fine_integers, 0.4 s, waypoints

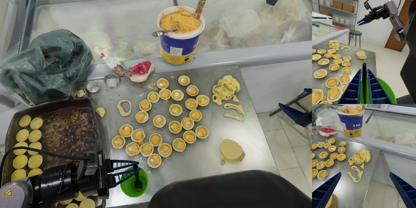R 337 -425 236, 75 27 -60, 35 -94 1, 101. L 212 78 198, 11 -99 -12, -96 -13 25, 13. Camera 143 28 755, 41 -6 -91, -14 -99 0
33665,-42520,23581,-26398,-4783,-13196,10100,21211,7782,19768,14850,-10277,10513,1304

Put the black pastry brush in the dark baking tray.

33665,-42520,23581,-26398,-4783,-13196,10100,21735,7983,35242,14850,-10272,10519,108
